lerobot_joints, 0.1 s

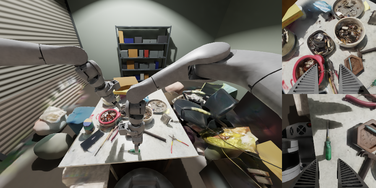R joints 54 -4 -116 -106 116 -61 -16, 313 52 88, -1 0 -100, 100 -3 -1, 51. L joints -77 64 126 -118 -115 59 22, 524 213 248, 36 -12 -93, -62 -77 -14, 57. Base. Camera 47 26 665, 84 0 -54, 0 -100 0
{"right_j1.pos": 53.7, "right_j2.pos": -3.6, "right_j3.pos": -116.1, "right_j4.pos": -105.6, "right_j5.pos": 116.2, "right_j6.pos": -61.4, "right_j7.pos": -16.3, "right_grip.pos": 43, "left_j1.pos": -77.1, "left_j2.pos": 63.7, "left_j3.pos": 126.2, "left_j4.pos": -118.5, "left_j5.pos": -115.3, "left_j6.pos": 59.4, "left_j7.pos": 21.9, "left_grip.pos": 48, "forward.pos": 0.0, "left.pos": 0.0, "turn_left.pos": 0.0}

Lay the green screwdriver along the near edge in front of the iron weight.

{"right_j1.pos": 56.7, "right_j2.pos": -6.9, "right_j3.pos": -115.5, "right_j4.pos": -109.4, "right_j5.pos": 118.0, "right_j6.pos": -61.7, "right_j7.pos": -16.8, "right_grip.pos": 50, "left_j1.pos": -77.1, "left_j2.pos": 63.7, "left_j3.pos": 126.2, "left_j4.pos": -118.5, "left_j5.pos": -115.3, "left_j6.pos": 59.4, "left_j7.pos": 21.9, "left_grip.pos": 48, "forward.pos": -0.2, "left.pos": 0.0, "turn_left.pos": 0.0}
